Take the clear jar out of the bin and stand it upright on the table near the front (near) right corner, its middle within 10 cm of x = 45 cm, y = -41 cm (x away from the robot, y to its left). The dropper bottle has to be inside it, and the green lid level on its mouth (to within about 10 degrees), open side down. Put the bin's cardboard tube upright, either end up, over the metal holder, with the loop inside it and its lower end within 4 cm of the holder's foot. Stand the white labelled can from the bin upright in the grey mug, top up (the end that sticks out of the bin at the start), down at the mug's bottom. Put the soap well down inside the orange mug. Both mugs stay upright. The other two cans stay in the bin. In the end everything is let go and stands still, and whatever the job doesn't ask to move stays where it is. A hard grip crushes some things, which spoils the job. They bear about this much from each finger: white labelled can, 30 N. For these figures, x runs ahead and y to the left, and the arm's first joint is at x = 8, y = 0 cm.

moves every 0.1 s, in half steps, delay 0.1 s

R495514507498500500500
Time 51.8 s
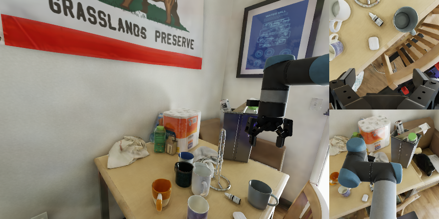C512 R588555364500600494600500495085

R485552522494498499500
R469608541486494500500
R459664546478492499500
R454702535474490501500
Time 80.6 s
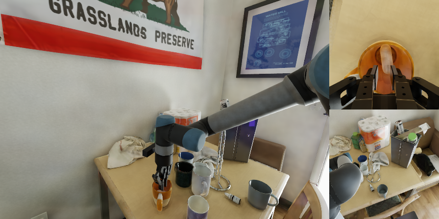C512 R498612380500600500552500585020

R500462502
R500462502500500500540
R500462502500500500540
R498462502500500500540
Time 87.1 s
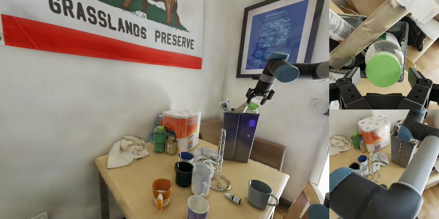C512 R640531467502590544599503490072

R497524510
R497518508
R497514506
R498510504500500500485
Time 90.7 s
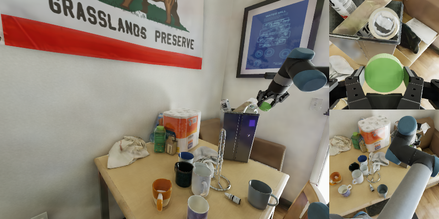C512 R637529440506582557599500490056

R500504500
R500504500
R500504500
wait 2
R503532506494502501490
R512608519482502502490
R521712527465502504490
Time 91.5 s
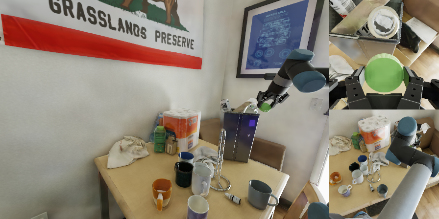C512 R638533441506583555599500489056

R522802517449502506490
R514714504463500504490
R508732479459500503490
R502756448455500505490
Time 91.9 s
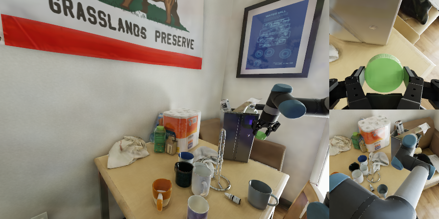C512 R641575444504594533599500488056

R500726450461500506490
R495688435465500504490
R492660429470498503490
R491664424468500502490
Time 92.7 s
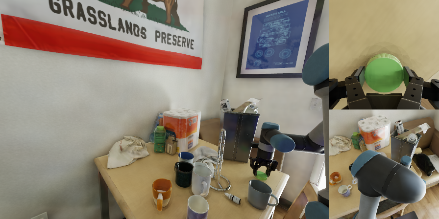C512 R640629426500600500599500488056

hold
R500506500
R500514500
R500516500
R500514500
R500508500
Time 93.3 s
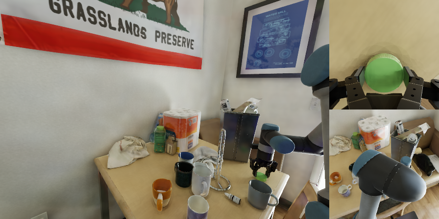C512 R640631427500600500599500488056

R498506498
R498502498500500500515
R500500498500500500515
R500500500500500500515
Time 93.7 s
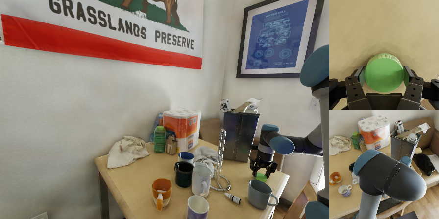C512 R640631427500600500599500488058

R500500500500500500509
R500488500
R500476500
R500468500
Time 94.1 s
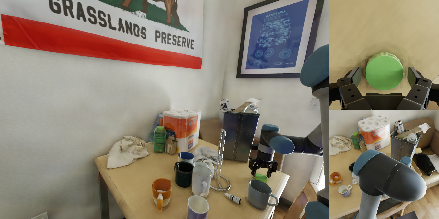C512 R640631426500600499599500488070

R500466502
R500464502
R500462504
R500476504
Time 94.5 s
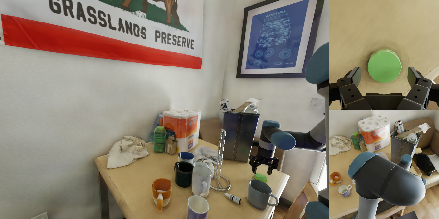C512 R640625426500600499599500488070

R500488504
R500496502
R500496502
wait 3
R443484485505480507500
R323452443518440518500
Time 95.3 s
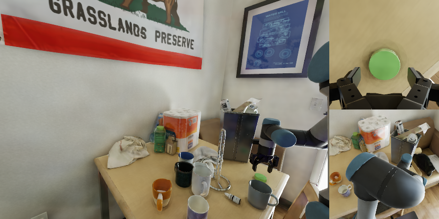C512 R638622426499600500600501490070

R225426390531402530500
R297446410524428523500
R370466427516450516500
R453488470505482507500
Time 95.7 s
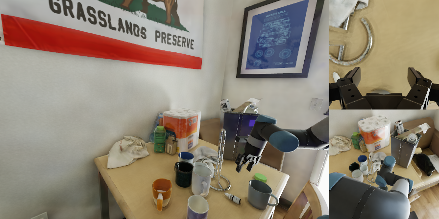C512 R602613411483598510593513535070

R465490476506486505500
hold
hold
hold
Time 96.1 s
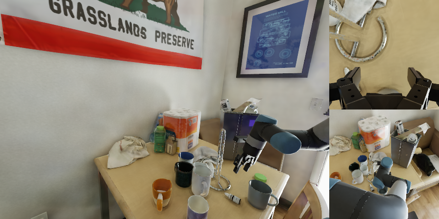C512 R597611408480597511590514541070

R479518469497484492500
R439548402491448475500
R414570341487414458500
R431562349488418462500
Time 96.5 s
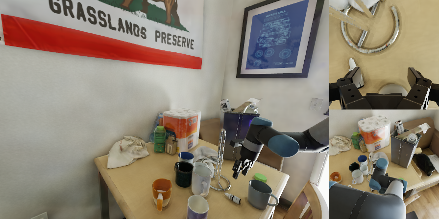C512 R591616399488599505582507557070

R469532416494454479500
R495510475499488494500
hold
hold
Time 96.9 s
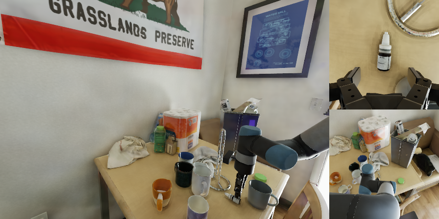C512 R585621384500600500564500577070

hold
hold
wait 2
R500512500500498500473
R500522500500496500473
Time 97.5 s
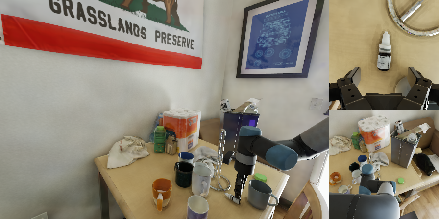C512 R585622384500600500564500577070

R500528498500494500473
R502526498498496500489
R502526498
R502526500
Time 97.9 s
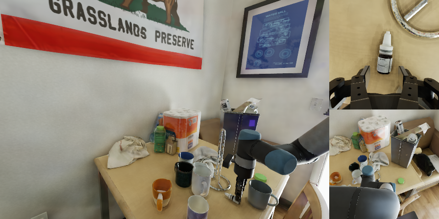C512 R585626384500600500562500579043

R500526500
R500526500
R500518500
R500512500
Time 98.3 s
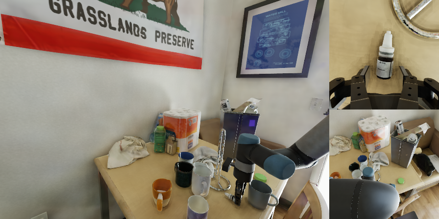C512 R585631384500600500562500579043

R500508500
R500506500500498500482
R500504500500498500482
R500500500500500500482
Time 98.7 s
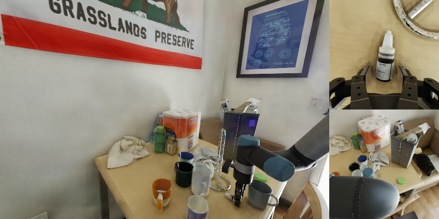C512 R585632384500600500561500579035

hold
hold
R500498500
R500494500500500500488
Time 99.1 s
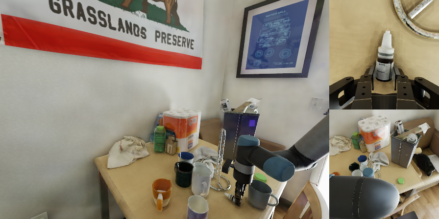C512 R585632384500600500561500579025

R500492500500500500488
R500484502502500500488
R500476504
R500468504
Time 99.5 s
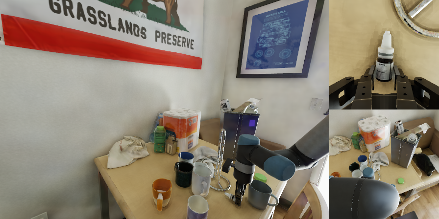C512 R585631383500600500561500579024

R500468502
R500468502
R500468504
R500478504
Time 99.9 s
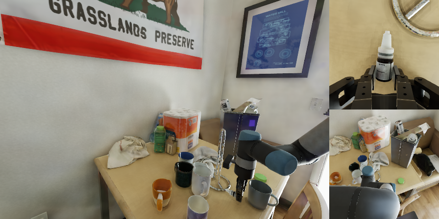C512 R585626383500600500561500579024

R500488504
R500498504
R500498504
R500498504
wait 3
R503496508
R509492529507498505490
R521484559517496508490
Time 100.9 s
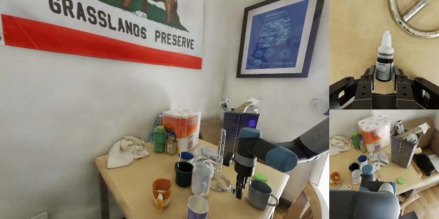C512 R585623384500600501561499579024

R538474591527494509490
R557462613535492508490
R577450632544492505490
R599438638550490502490
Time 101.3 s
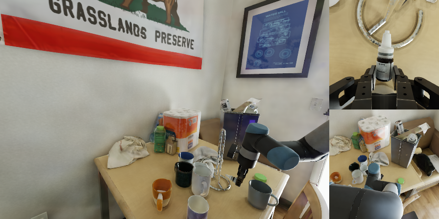C512 R595617405494597522557485581024

R621424641555490494490
R642410631558488487490
R660400617559490477490
R672392596558492468490
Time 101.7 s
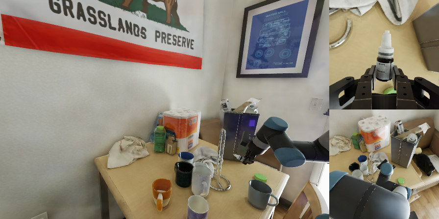C512 R615603427497586552551457575024

R679386573555494460490
R675386550551496456490
R666390527544498453490
R650398509538502452490
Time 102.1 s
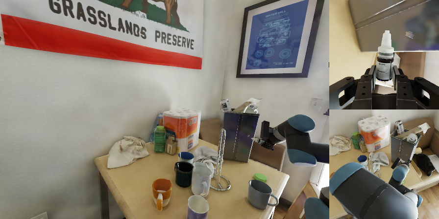C512 R651579441515558580530420552024

R629410495530504453490
R604426488523504460490
R576446485516504470490
R546470487510502481490
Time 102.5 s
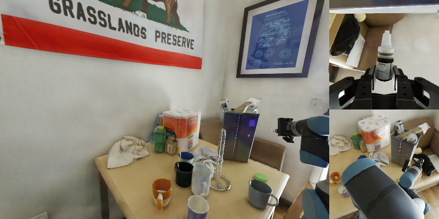C512 R670565440529540587510408538024

R519490492505502493490
R504502496
R500504500
hold
